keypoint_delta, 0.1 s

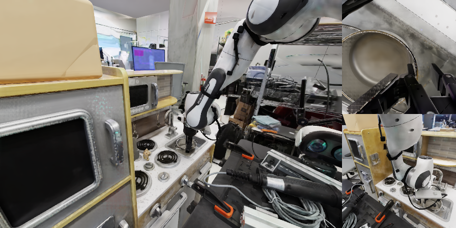R 119 478 680, -1 100 7, -10 7 -99, 30. Camera 544, 2 36 93, 100 -5 0

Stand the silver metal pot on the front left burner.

R498525506494501478501498537
